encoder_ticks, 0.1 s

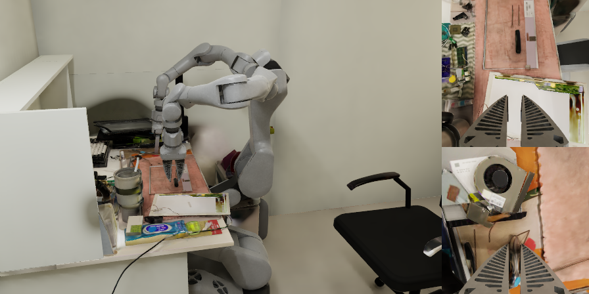R joints 34 -60 -152 -85 -55 47 12, 238 -435 13, 14 1 -99, -1 100 0, 20. L joints -34 73 127 -137 -45 53 -44, 120 172 116, 1 -26 -97, -100 -6 0, 27. Base. Camera 56 1698 805, -8 -94 -34, -100 9 0
2438,1363,323,1086,1421,2588,2184,20,1660,2883,3488,489,1536,2653,1542,27,0,0,2048

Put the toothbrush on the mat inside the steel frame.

2475,1350,317,1061,1443,2617,2215,0,1660,2883,3488,489,1536,2653,1542,28,0,0,2048
